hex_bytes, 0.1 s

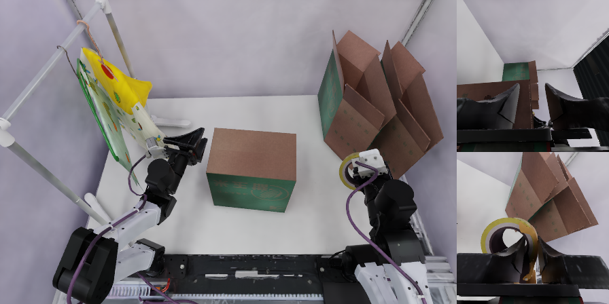R 374 693 373, 17 16 97, 85 -53 -6, 26. L -118 691 491, 30 -8 95, -2 -100 -7, 55. Camera 953, -4 85 53, 100 5 0

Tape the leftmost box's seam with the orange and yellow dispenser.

9177BA7EA82190D7C1FFF80080080080080080059A
